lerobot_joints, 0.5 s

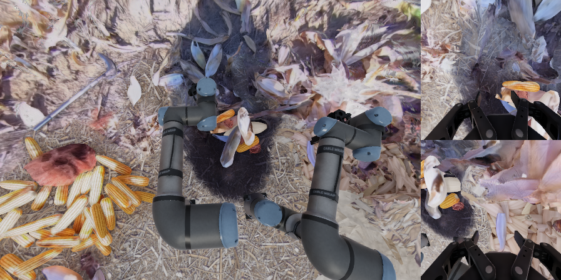R joints -117 -88 -104 -89 93 -28, 317 -504 224, -14 13 -98, 0 -99 -14, 87. L joints -93 -100 -101 -71 92 -28, 525 60 162, -3 3 -100, 41 -91 -4, 75. Camera 214 93 1144, 17 -6 -98, -8 -100 4
{"right_j1.pos": -117.5, "right_j2.pos": -87.8, "right_j3.pos": -103.6, "right_j4.pos": -89.3, "right_j5.pos": 93.5, "right_j6.pos": -28.2, "right_grip.pos": 99, "left_j1.pos": -93.0, "left_j2.pos": -100.0, "left_j3.pos": -100.9, "left_j4.pos": -70.9, "left_j5.pos": 91.6, "left_j6.pos": -27.5, "left_grip.pos": 86}

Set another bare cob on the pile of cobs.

{"right_j1.pos": -117.5, "right_j2.pos": -87.8, "right_j3.pos": -103.6, "right_j4.pos": -89.3, "right_j5.pos": 93.5, "right_j6.pos": -28.2, "right_grip.pos": 100, "left_j1.pos": -108.6, "left_j2.pos": -104.2, "left_j3.pos": -97.6, "left_j4.pos": -68.4, "left_j5.pos": 89.9, "left_j6.pos": -39.0, "left_grip.pos": 86}
